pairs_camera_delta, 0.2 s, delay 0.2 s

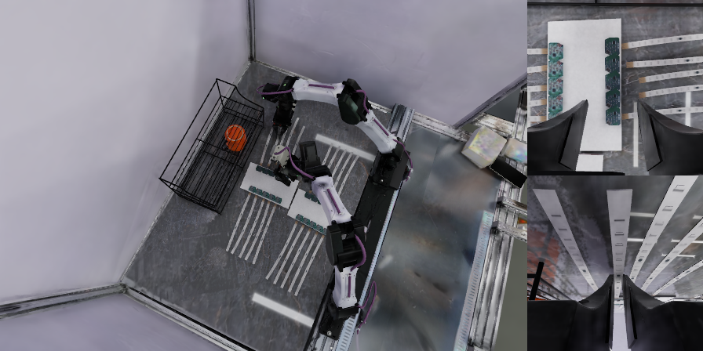R 67 -178 1240, -7 52 85, 95 28 -10, 8. L 65 -17 1128, -70 -7 71, 39 -87 29, 58. Camera 1142, 1 -31 -95

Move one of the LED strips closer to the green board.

R: position x=+0 y=+4 z=+2 rotation rx=-1.4 ry=+0.2 rz=+1.0 grip=-8 | L: grip=+1
